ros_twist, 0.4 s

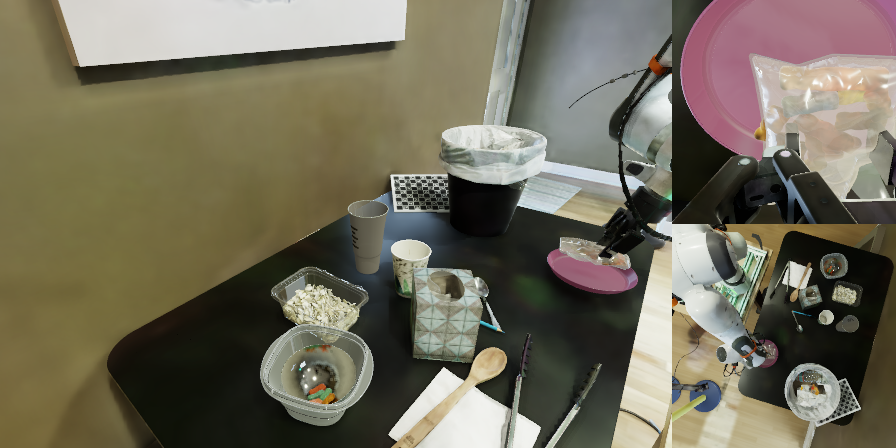R 284 -351 79, 34 13 -93, -34 94 0, 49. Camera 186 594 553, 64 -61 -46, -70 -72 -3

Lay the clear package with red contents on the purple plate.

twist: {linear: {x: -0.001, y: 0.000, z: -0.002}, angular: {x: 0.00, y: 0.00, z: 0.00}}
gripper: {position: 0.008}
